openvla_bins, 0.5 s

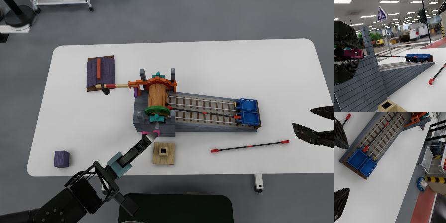R 390 17 670, -39 -30 87, 82 -53 19, 71. L -42 76 721, 68 -57 46, -28 37 89, 18. Camera 860, -4 -39 -92

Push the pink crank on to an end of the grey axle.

128 128 128 128 128 128 193 129 122 131 127 106 138 0
